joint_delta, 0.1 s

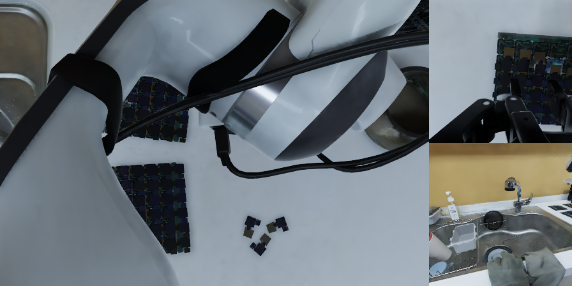R joints -12 48 -25 -71 21 116 52, 661 -358 41, 1 1 -100, 100 -2 1, 30. Camera 453 -208 699, 23 -13 -97, -3 -99 12

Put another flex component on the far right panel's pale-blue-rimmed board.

R510423491370479548419499
